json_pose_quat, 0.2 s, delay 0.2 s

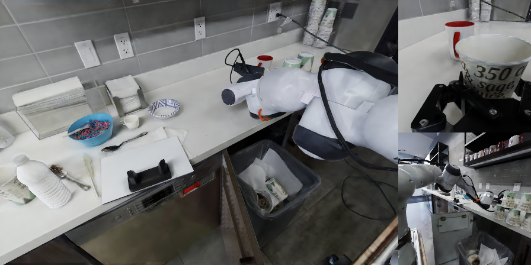R 818 -228 61, 38 -90 -22, -92 -39 -2, 74. Camera 173 502 538, 66 -36 -66, -52 -85 -6
{"arm": {"position": [0.818, -0.228, 0.061], "rotation": [0.341, 0.647, -0.436, 0.524], "gripper": 0.074}}

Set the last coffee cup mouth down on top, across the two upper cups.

{"arm": {"position": [0.815, -0.228, 0.071], "rotation": [0.344, 0.652, -0.432, 0.520], "gripper": 0.075}}
